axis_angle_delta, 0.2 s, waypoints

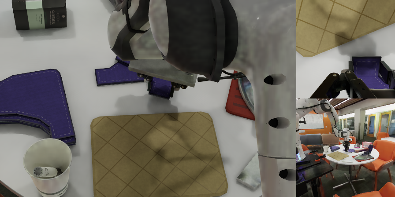R 653 63 34, -1 0 -100, 32 95 0, 49. Camera -14 191 871, 60 -9 -79, -5 -100 8

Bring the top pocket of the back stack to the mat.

position: 1.8 -0.9 6.6; rotation: -0.87 -0.49 0.11 0.5; gripper: 0.9
